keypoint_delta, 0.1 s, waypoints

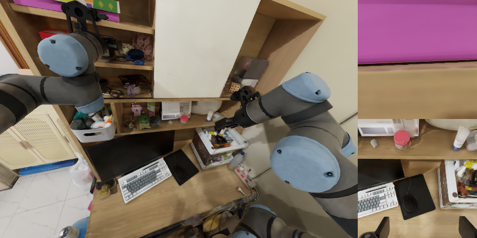R 256 326 394, -16 87 47, 95 1 31, 87. L -300 87 576, -21 0 98, 98 0 21, 88. Camera 971, 10 61 79, 99 -15 0

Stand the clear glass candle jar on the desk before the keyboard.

L499499505500502500500503499
